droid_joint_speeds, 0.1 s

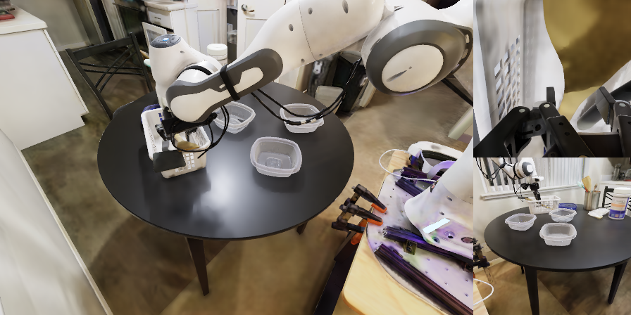R joints 26 55 -7 -65 -3 128 48, 759 271 80, 18 -8 -98, 39 92 0, 46. Camera 251 613 558, 44 -58 -69, -79 -62 2

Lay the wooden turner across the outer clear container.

[0.00, 0.00, 0.00, 0.00, 0.00, 0.00, 0.00, 0.93]
